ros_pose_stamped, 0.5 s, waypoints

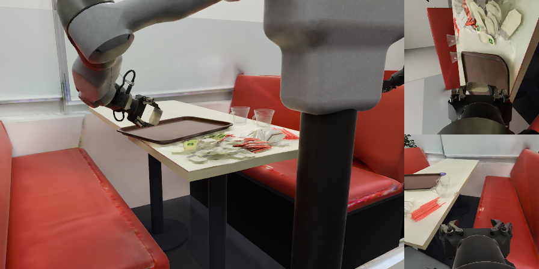R 300 -453 137, 76 30 -57, 38 -93 2, 89. L 461 328 94, 57 -71 -41, -9 44 -89, 61. Camera -617 567 288, 91 -35 -23, -36 -93 -1
right_pose: {position: {x: 0.2996, y: -0.4526, z: 0.1366}, orientation: {x: -0.869, y: -0.174, z: -0.456, w: 0.082}}
right_gripper: {position: 0.0894}
left_pose: {position: {x: 0.4611, y: 0.3282, z: 0.0939}, orientation: {x: -0.196, y: 0.816, z: -0.492, w: 0.231}}
left_gripper: {position: 0.0606}

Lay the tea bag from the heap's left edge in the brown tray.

left_pose: {position: {x: 0.5562, y: 0.3512, z: 0.0793}, orientation: {x: 0.156, y: 0.827, z: -0.302, w: 0.447}}
left_gripper: {position: 0.0537}
